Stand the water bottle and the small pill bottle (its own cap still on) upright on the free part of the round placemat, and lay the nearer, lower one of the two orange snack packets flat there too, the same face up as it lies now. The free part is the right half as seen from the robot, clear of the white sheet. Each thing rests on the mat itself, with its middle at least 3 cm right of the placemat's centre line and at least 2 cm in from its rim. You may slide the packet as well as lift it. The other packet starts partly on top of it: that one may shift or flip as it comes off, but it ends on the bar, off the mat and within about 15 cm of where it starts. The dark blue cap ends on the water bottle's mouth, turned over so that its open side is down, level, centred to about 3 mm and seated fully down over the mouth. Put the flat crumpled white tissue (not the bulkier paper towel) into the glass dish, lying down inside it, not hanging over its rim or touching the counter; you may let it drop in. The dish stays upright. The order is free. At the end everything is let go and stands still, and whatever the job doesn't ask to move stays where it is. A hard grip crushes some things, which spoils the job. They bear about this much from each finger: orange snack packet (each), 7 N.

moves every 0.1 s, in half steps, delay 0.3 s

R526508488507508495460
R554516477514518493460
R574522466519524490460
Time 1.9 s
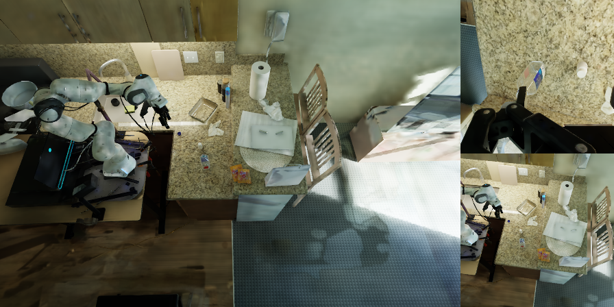C563 R405825468524593473493530595089e287728435

R588528459522528490460
R593530459523530491460
R592530460523530491460
R592528463522532490460
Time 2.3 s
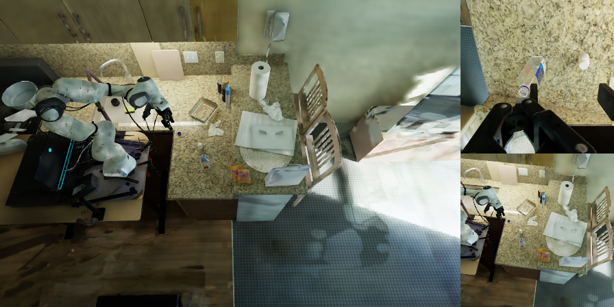C563 R413826464526594478502523597058e291727436

R597526464522532490461
R597522467522530490470
R601522468522530490479
R604522465523530488488
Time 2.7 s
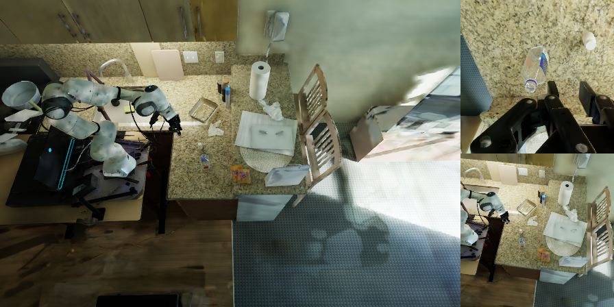C563 R425831458528595484518511598021e301724438

R604522465522530490500
R605524463522530490500
R605524463523530491500
R605524463522530490500
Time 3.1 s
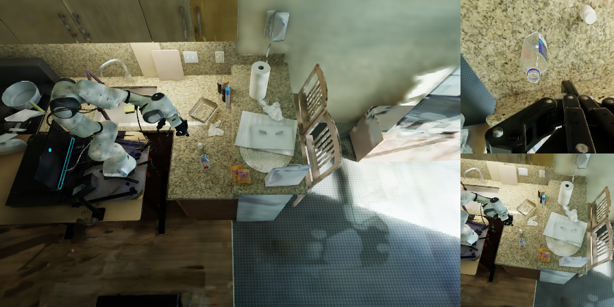C563 R437835453532594491532498595000e313722438

R605526463523530488500
R608526463523530488500
R605526463523528488500
R606526462523530488500
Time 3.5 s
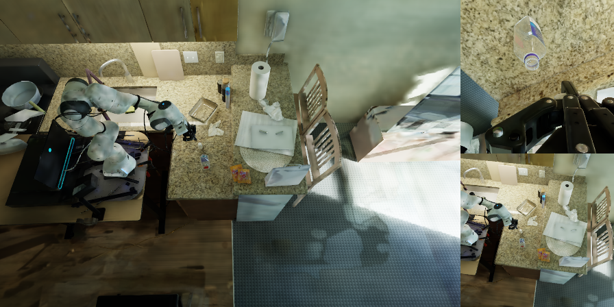C563 R450838447536593496546486588000e326722436

R608526460523530488500
R606524462522530490500
R608524460523530488500
R610524460523530488500
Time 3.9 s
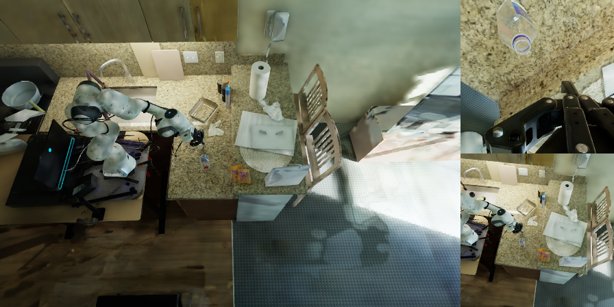C563 R462842442542591501556473578000e339724432

R608524460523528488500
R608526460523530488500
R610526460526530488500
R609526462526530488500
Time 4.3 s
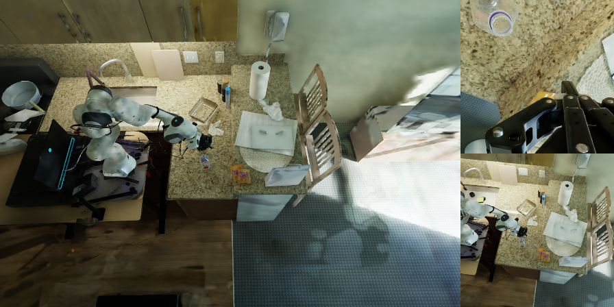C563 R475846436547588504565462566000e351728427

R610526460525530487500
R610524460525532487500
R608524463525530487500
R609524462525532487500
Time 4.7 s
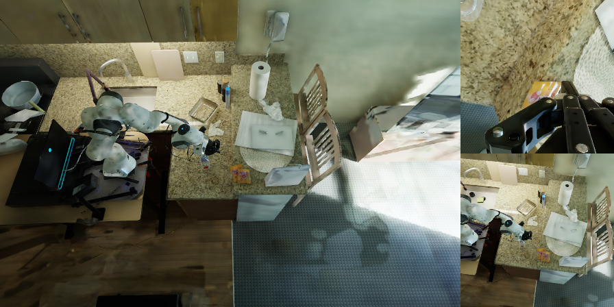C563 R488849430552585507571452552000e361734423

R609524459525530487500
R605522461525530487500
R584516467519522490500
R574512472516520490500
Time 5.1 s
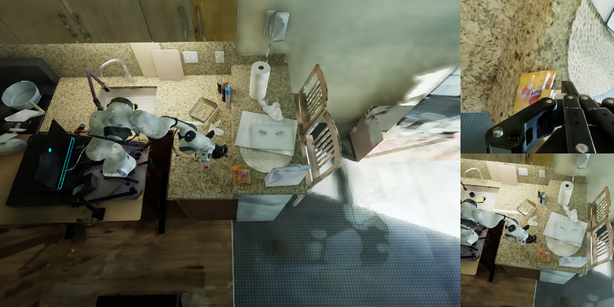C563 R500853425558581508575443535000e371741419

R566508478515518492500
R561504481515516492500
R556504484512514492500
R550502485512512492500
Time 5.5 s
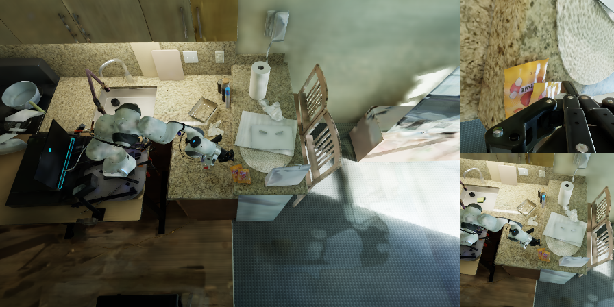C563 R510856421562578508575438523000e378747416

R543502487511512493500
R539500488511510493500
R538500490510510495500
R536500489508510494500
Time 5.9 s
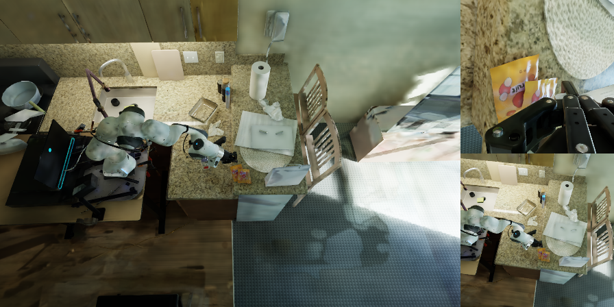C563 R515858419564576508575436516000e381751415

R535498490508508494500
R528498492507506495500
R524496494505506497500
R520494496505504497500
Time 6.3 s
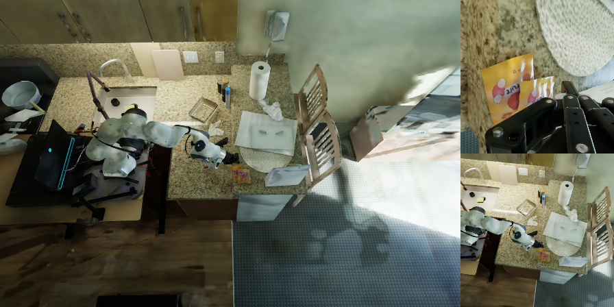C563 R518858418565575508574434512000e382753414

R517492496504504498500
R515494497
R514494496
R511496499
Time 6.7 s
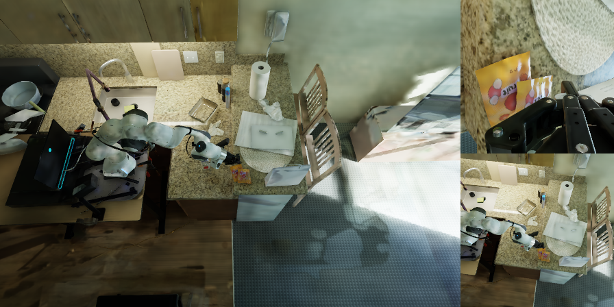C563 R519859417566575508574434511000e383754414

R507498501
hold
hold
hold
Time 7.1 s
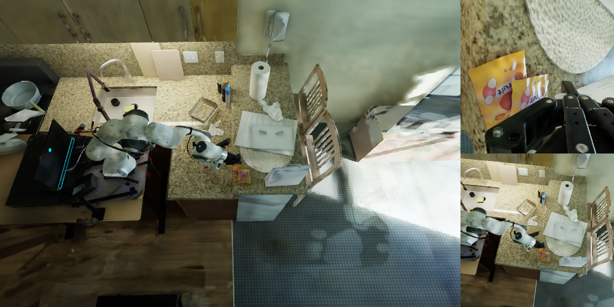C563 R520858417567574508574433509000e384755414

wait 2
R512526505500504506500
R528552511498510511500
R542574515497516516500
R541560517497512510500
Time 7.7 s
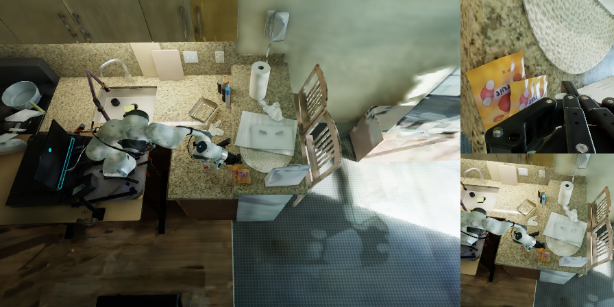C563 R521858417566575508574433508000e385757415

R548562518497512510500
R549568510495514512500
R548568499495516512500
R542560497495510506500
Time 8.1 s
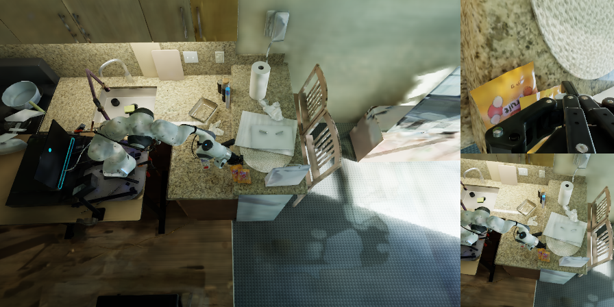C563 R524868421560580505580440503000e390762422

R534552495496506502500
R524536478
R517522465
R515508452
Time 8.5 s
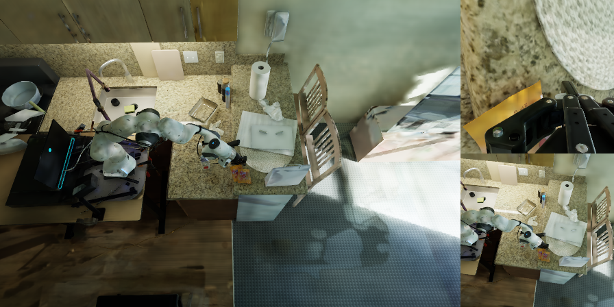C563 R529878422556583501583444499000e394770428

R514500444
R512500437
R509500437
R510502440
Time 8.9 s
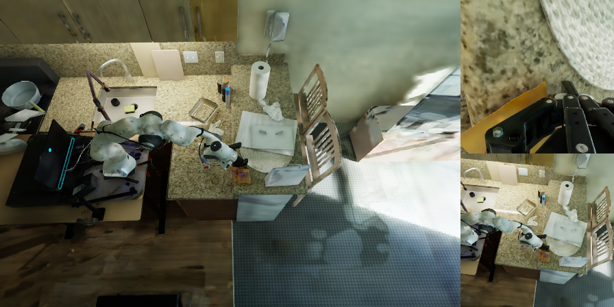C563 R530881417556583499583444497000e396774426

R510504440
R510492448497494500500
R509480455497494500500
R502446467497492503540
